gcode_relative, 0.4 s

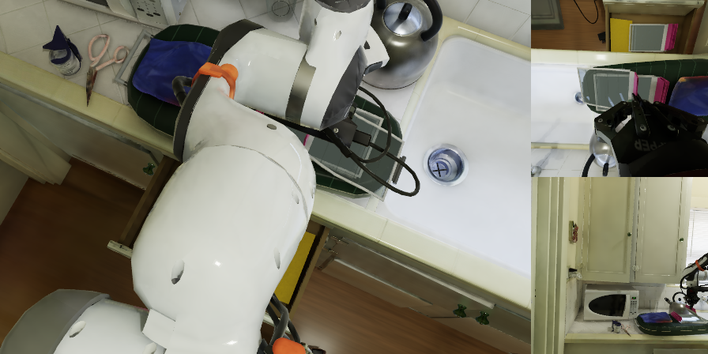R 524 -126 184, -4 -1 -100, 27 96 -2, 4. Camera 171 -82 997, 28 3 -96, 12 -99 0

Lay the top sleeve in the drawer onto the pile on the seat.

G91 G1 X10.6 Y29.5 Z-26.2 A-0.1 B0.1 C0.0 S0.0
